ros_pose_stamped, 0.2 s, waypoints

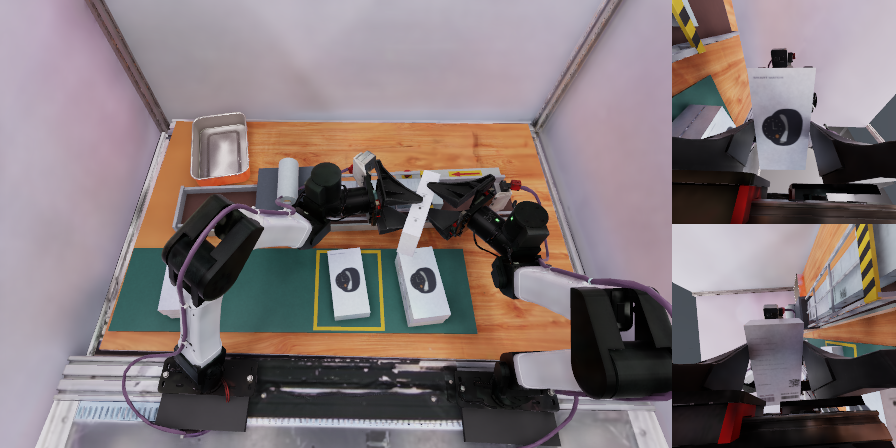R 341 -148 199, 75 66 -5, -5 -2 -100, 79. L 311 -106 203, 18 -98 -2, 2 -1 100, 85. Camera -111 20 855, 50 4 -86, 5 -100 -2
right_pose: {position: {x: 0.3410, y: -0.1481, z: 0.1993}, orientation: {x: -0.657, y: 0.305, z: -0.277, w: 0.632}}
right_gripper: {position: 0.0793}
left_pose: {position: {x: 0.3108, y: -0.1062, z: 0.2026}, orientation: {x: 0.709, y: 0.071, z: 0.057, w: 0.699}}
left_gripper: {position: 0.0851}

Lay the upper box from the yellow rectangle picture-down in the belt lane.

right_pose: {position: {x: 0.3477, y: -0.1644, z: 0.1917}, orientation: {x: -0.661, y: 0.333, z: -0.282, w: 0.611}}
right_gripper: {position: 0.0669}
left_pose: {position: {x: 0.3199, y: -0.0989, z: 0.2012}, orientation: {x: 0.710, y: 0.082, z: 0.065, w: 0.697}}
left_gripper: {position: 0.0858}
